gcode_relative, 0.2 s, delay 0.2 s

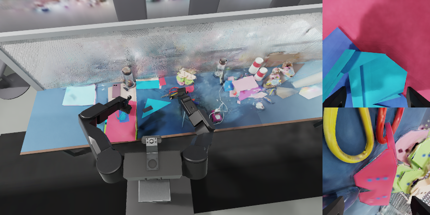R 656 -244 67, 75 -21 -63, 66 20 72, 68. L 521 246 23, 0 0 -100, -49 -87 0, 64. Camera -165 -48 1314, 48 0 -88, -4 -100 -2

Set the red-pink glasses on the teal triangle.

T1 G91 G1 X3.2 Y-2.3 Z-3.0 A0.0 B0.0 C0.0 S68.4
T2 G91 G1 X1.6 Y1.3 Z26.8 A0.0 B0.0 C-0.4 S64.2
